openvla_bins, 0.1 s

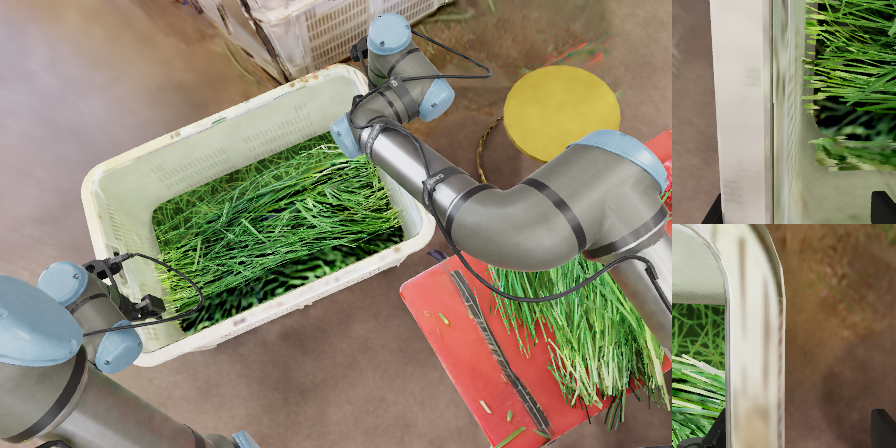R 110 -258 1344, 6 23 97, 91 -41 4, 88. L -406 210 1237, 11 36 93, 91 -41 5, 87. Camera 1496, -13 -32 -94

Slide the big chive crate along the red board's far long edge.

129 127 127 128 128 128 254 129 127 128 128 128 128 254
